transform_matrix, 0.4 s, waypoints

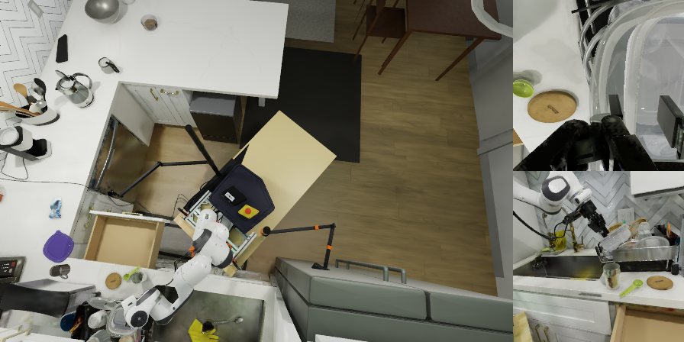R 573 14 207, 40 -31 -86, 83 52 19, 34. Camera -145 292 1781, -21 -19 -96, -68 74 0
matrix: -0.390 0.831 0.396 0.573 0.793 0.522 -0.315 0.014 -0.468 0.191 -0.863 0.207; gripper: 0.034

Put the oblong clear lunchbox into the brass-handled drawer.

matrix: -0.407 0.825 0.393 0.577 0.788 0.534 -0.306 0.007 -0.462 0.185 -0.867 0.187; gripper: 0.000
